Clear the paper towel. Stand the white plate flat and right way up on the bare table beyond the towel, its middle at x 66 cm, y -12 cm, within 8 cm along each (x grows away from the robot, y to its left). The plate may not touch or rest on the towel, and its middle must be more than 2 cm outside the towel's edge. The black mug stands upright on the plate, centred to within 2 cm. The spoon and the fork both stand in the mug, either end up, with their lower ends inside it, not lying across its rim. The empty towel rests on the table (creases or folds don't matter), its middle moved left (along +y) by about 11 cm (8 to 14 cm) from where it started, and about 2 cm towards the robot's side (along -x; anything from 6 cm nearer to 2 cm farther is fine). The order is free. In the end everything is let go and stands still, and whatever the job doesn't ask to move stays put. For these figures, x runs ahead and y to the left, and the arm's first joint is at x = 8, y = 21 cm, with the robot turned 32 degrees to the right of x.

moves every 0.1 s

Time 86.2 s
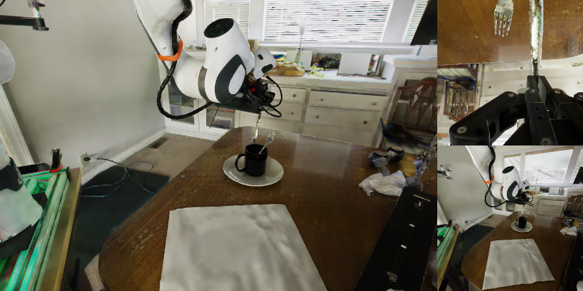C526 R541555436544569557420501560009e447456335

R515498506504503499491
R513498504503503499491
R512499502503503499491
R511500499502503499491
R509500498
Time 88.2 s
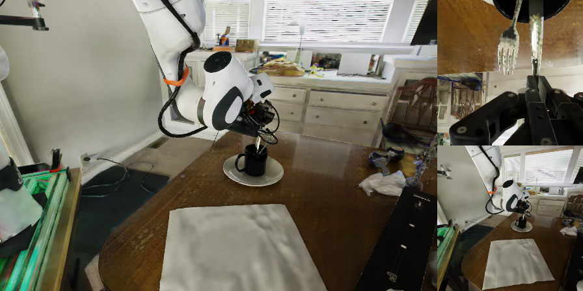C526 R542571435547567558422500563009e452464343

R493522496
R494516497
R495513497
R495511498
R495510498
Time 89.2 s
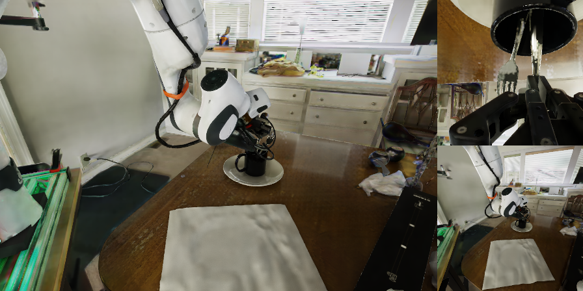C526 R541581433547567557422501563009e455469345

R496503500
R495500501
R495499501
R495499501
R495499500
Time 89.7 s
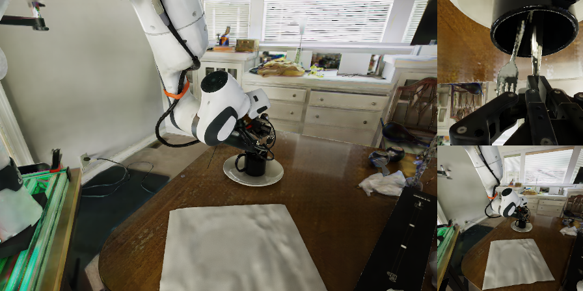C526 R541581433547567558422501563009e456469345

R496500499
R496501499
R497501499
hold
hold
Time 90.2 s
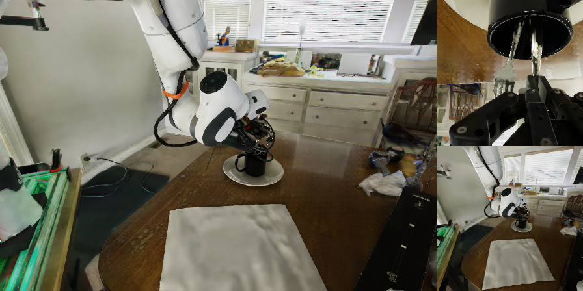C526 R540581433546567558422500562009e456470344

hold
hold
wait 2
R501499500500500500533
R501499500500500500533
R501499500500500500532
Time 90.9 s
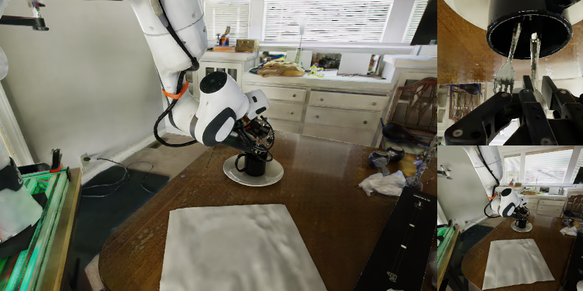C526 R540581433546567558422500562024e456470344

R501499500500500500523
R501499499500500500514
R501499499500500500505
hold
hold
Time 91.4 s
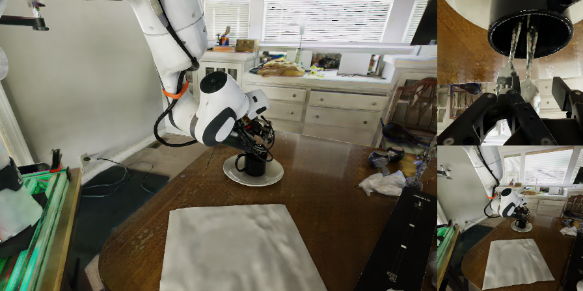C526 R540581433546567558422500562042e455469343

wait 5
R494491494
R489482487499499501500
R479479477496496501500
R468479468493494502500
R468486468492495503500
R463495466490494504500
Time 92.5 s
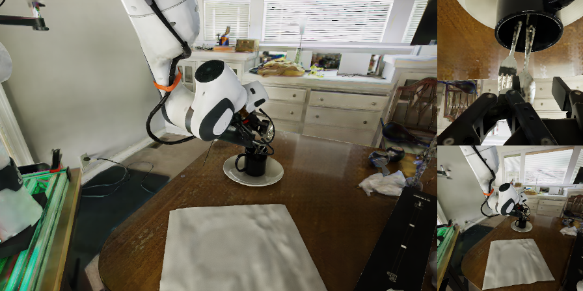C526 R536575427544568559419502559042e452463337

R459502466488493505500
R456506466487491506500
R456509463487491505500
R457510461486490505500
R457511461486490504500
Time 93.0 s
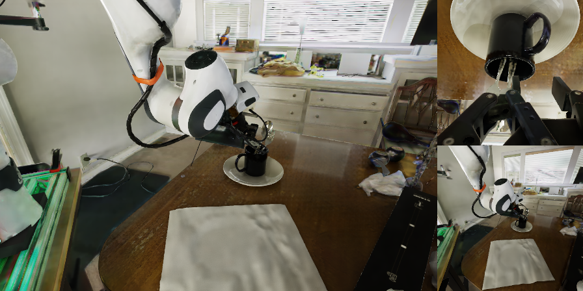C526 R522578414533579552413505548042e445456326

R467507472489492503500
R468507472489492503500
R467508472488491503500
R463510468487490503500
R472506474490493502500
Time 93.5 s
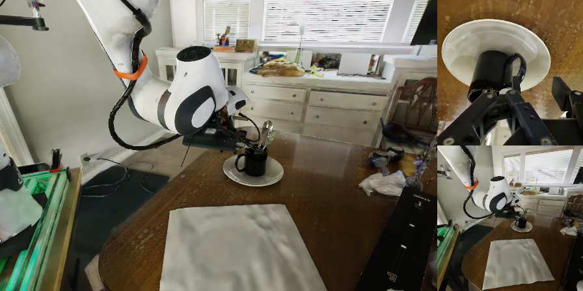C526 R510582404523587544408506538042e440453318

R471507472489492502500
R469507470488491502500
R465508467487490502500
R473505473490492501500
R472506471489492501500
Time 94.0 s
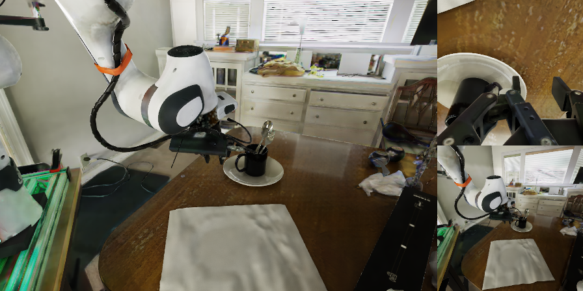C526 R499586395515592535404505527042e435450314

R471507470488491501500e480482505
R467508466486490502500
R475504473489493501500
R474504472489492501500
R473505470488491501500
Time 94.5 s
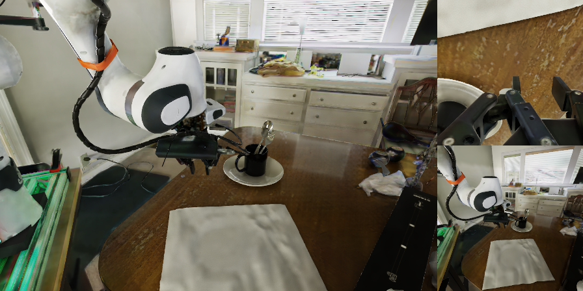C526 R488590386508597525401504515042e430446314

R469508466487490501500
R477505473490493500500
R477504472489493500500
R478504472489492500500
R478504473489492500500
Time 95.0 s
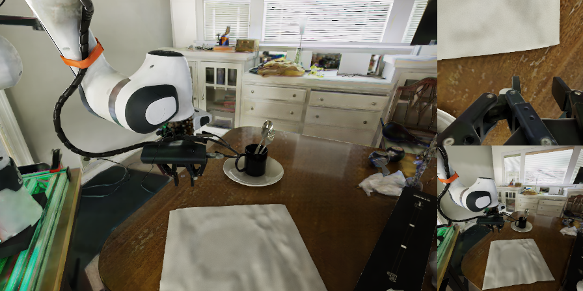C526 R478594377502599515400502506042e426443315

R481503475490493500500
R487501482493495499500
R491500484494495499500
R493500486495495498500
R494500487495496498500
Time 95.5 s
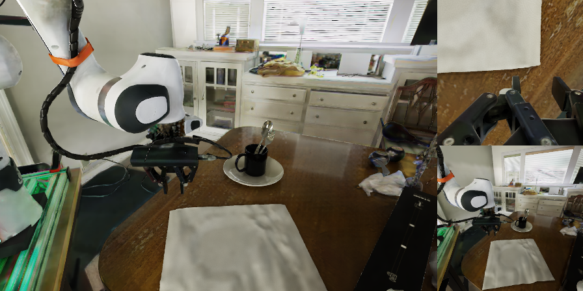C526 R471596371500600506400500499042e424440318

R495500488495497499500
R495500488495497499500
R496500489496497499500
R497500490496497498500
R498500491497497498500
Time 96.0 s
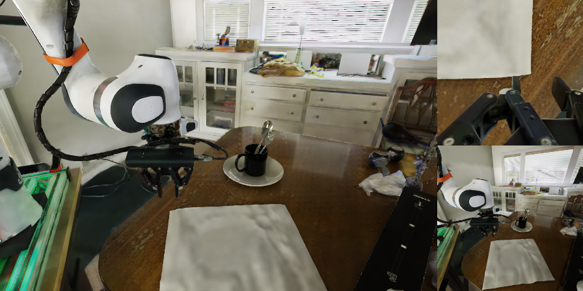C526 R468596368498600502400498495042e423439319

R500500492497498498500
R502499494
R503499496
R504498497
R503498497
R503498497
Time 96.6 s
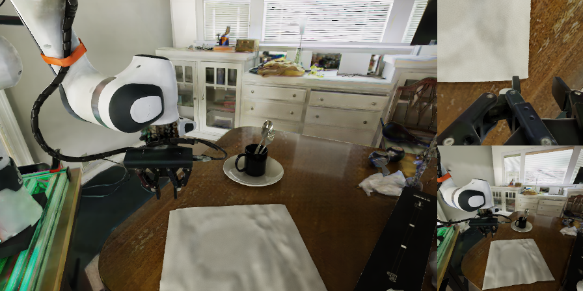C526 R468597367498600501400498494042e422439320

R503499498
R502499500
R502499501
R501499503
R501499503
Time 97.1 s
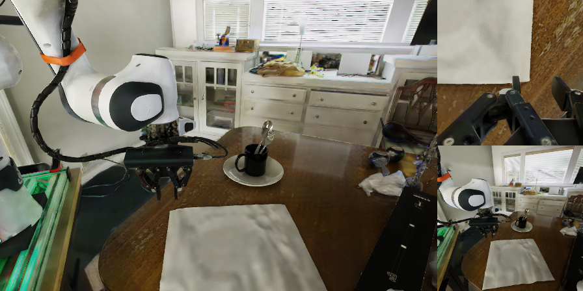C526 R468596366500600499400500493042e422438321

R501500502
hold
hold
hold
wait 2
R499507500
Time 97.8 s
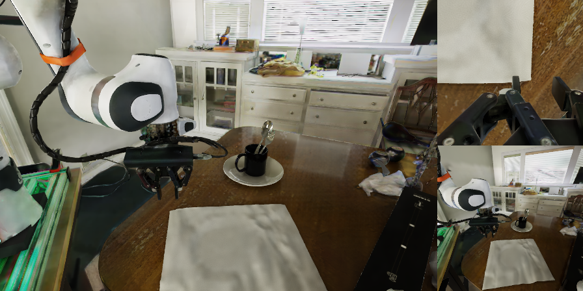C526 R469596366500600499400500494042e422438321

R499513499
R499523498501499501500
R500529499
R502525502
R503526504503500502500
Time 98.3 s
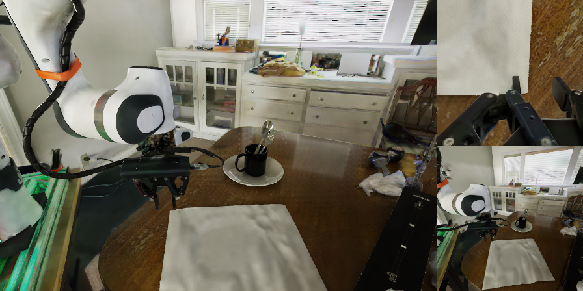C526 R467602363501600498400501493042e427442320

R504525505503499502500
R505525505
R504523505
R504518505
R504516505
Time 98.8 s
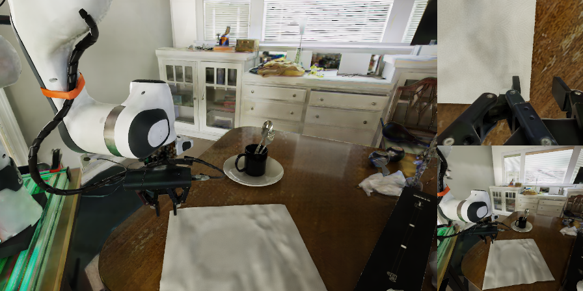C526 R467608363500600500400500492042e433447317

R504515504
R504515503
R504516503
R504517503
R503514503
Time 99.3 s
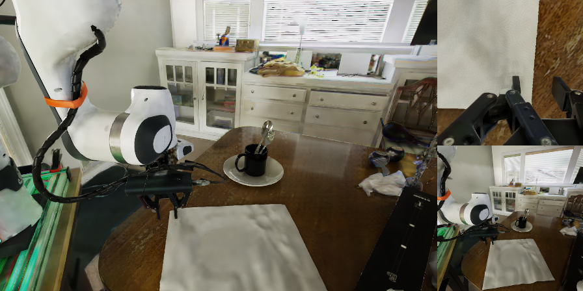C526 R467611363501600500400501492042e436450316

R503511503
R503509503
R503508502
R503507502
R503507502
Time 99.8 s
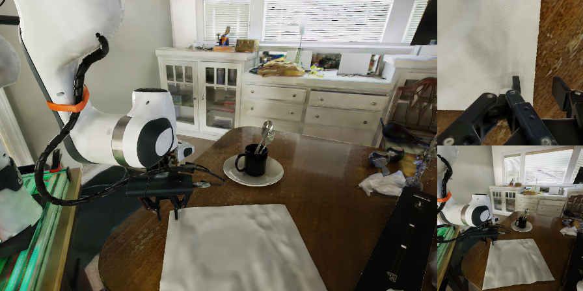C526 R468612364500600501400500492042e437451316

R502506502
R502505501
R501504500
hold
hold
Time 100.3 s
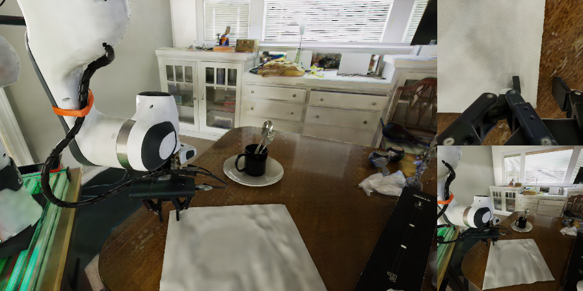C526 R468614364499600501400499492042e439453315

hold
R500498499
R500498499
R500498499
R500498499
R500498499
R500498499
R500498499
R500498499499500499460
R500498499499500499460
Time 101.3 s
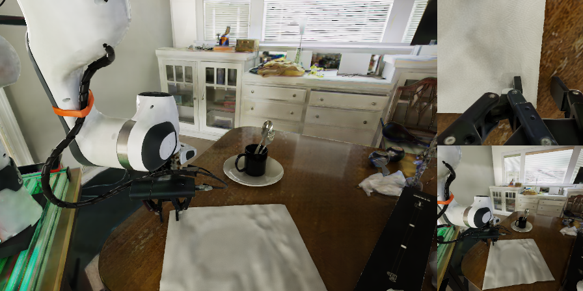C526 R468614364499600501400499492034e439453315

R500498499499500499461
R499498499499500500471
R499498499499500500480
R499499499500500500490
R498499500500500500492
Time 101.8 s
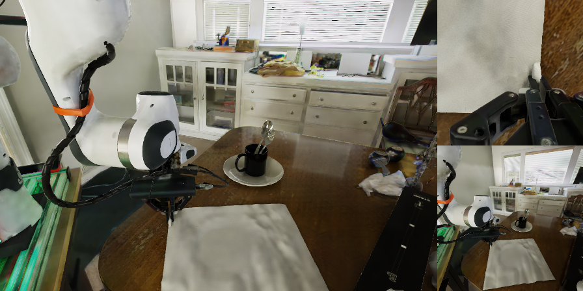C526 R469614364500600500400500491008e439453315

R497499500500500500492
R498500500500500500492
hold
hold
hold
hold
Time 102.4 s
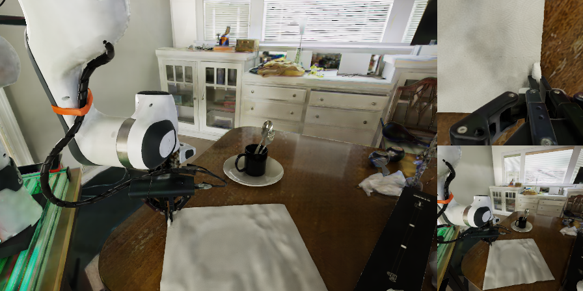C526 R468614364500600500400500492008e438453315

hold
hold
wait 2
R490498505
R480496510
R468494516
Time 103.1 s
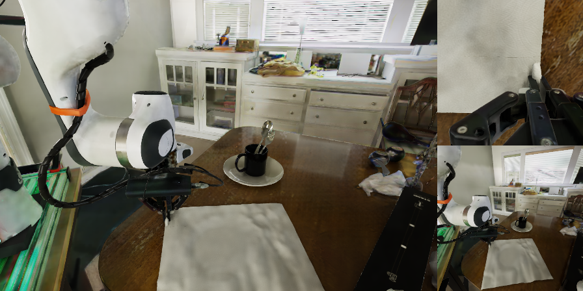C526 R465614365500600500400500491008e438452316

R461493520
R467492518
R469493517
R473495515
R475496514
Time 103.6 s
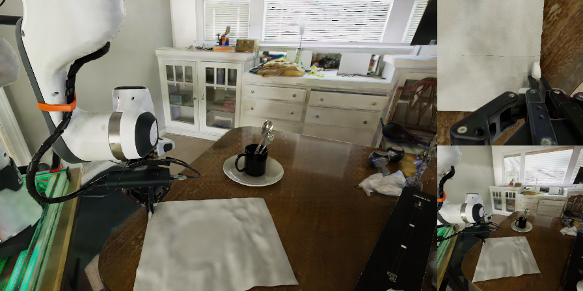C526 R452613371500600500400500491008e438450320

R478497512
R486498509
R489498507
R492498506e500497508
R492498506e500497508
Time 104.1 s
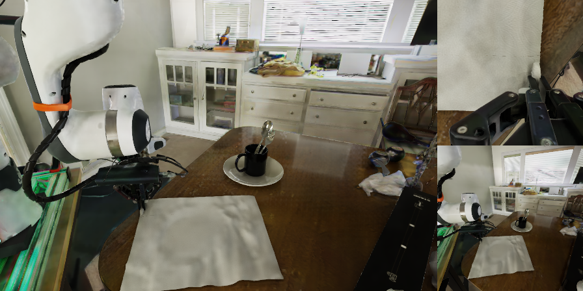C526 R446613375499600500400499492008e438450322

R492499506
R493499505
R493499504
R494499504
R496499503
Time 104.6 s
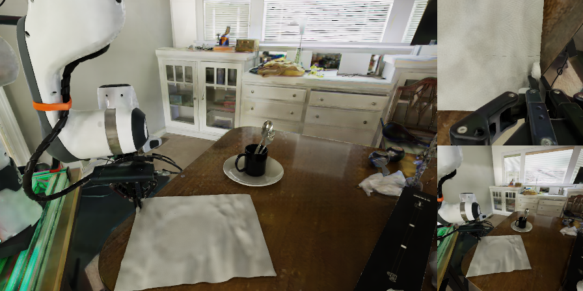C526 R443613376499600500400499492008e439450323

R498499502
R500499502
R501498502
R502498502
R502498502
R501499502
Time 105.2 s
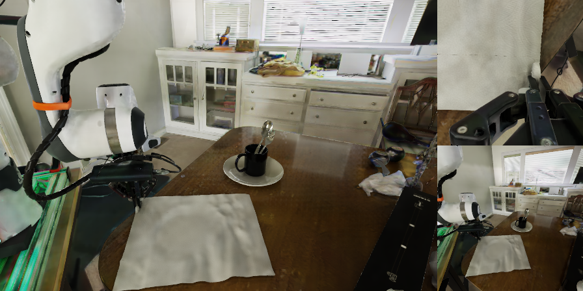C526 R442613376500600500400500491008e439450324

R501499501
hold
R500500500500501500518
R500500499500501501518
R500500499500501501517
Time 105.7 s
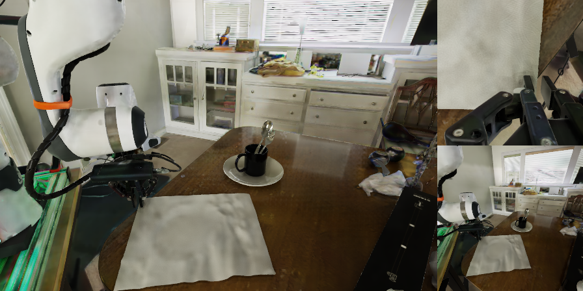C526 R443612377500600500400500491022e439450324

R500500499500500501508
hold
hold
hold
hold
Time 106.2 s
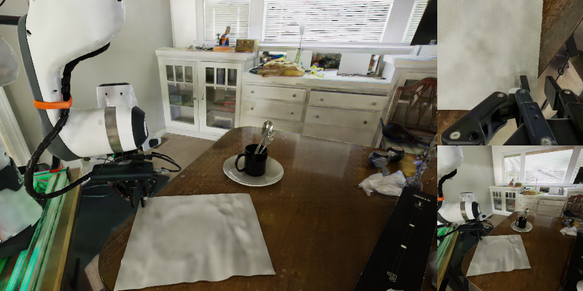C526 R443612377500600500400500492026e439450324

hold
hold
hold
R500487502501500500513
R502474504501500500513
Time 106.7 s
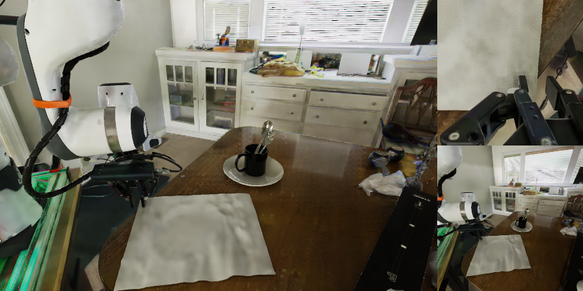C526 R443611377499600500400499492033e437448325

R504456507501500499529
R506442506500499498520
R505453500498499496531
R502469492497498495523e442463535
R499484488496498496514
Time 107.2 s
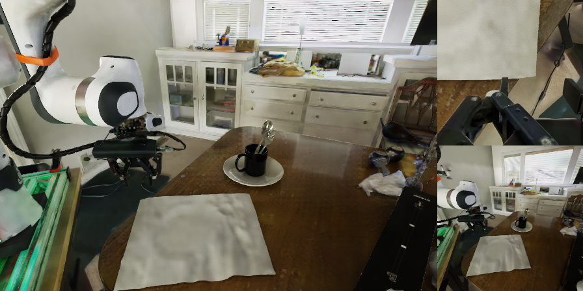C526 R445598380498600501400498493068e421435333

R498493492498499497505
R499496500
R500497505
R501498507
R501498506
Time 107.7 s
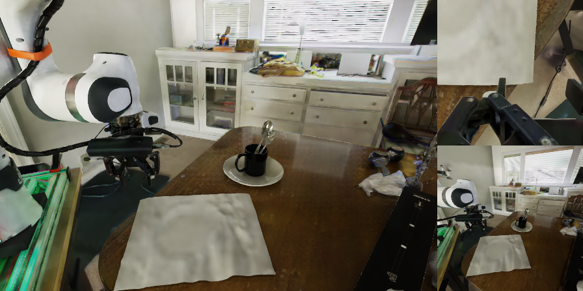C526 R444597378500600499400500492071e416433336

R501499504
R501499503
R500500501
hold
hold
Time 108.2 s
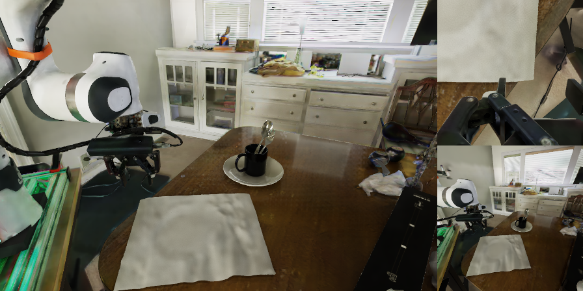C526 R444596379500600500400500492071e416433336

hold
hold
hold
hold
hold
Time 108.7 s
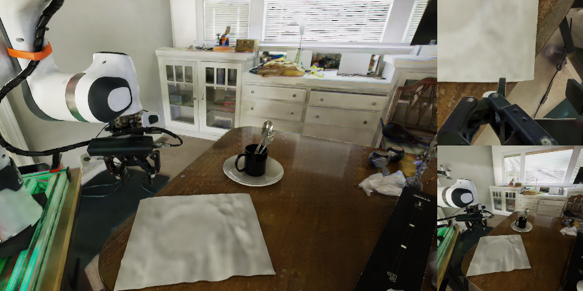C526 R444596379500600500400500492071e416433336

hold
hold
hold
hold
hold
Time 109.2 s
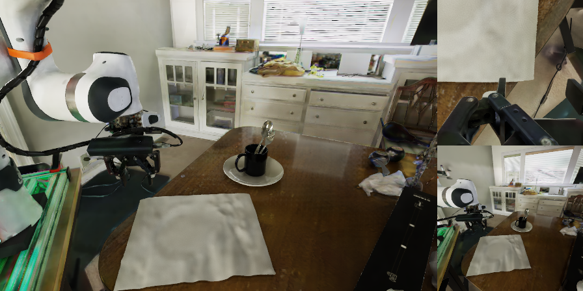C526 R444596379500600500400500492071e416433336

done
